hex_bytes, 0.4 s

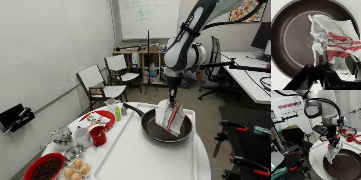R 175 410 608, -2 100 -9, -33 -9 -94, 38. Camera 627, -3 45 89, 100 7 0

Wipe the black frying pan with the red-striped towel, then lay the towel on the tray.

7F97F981F800800800FEC
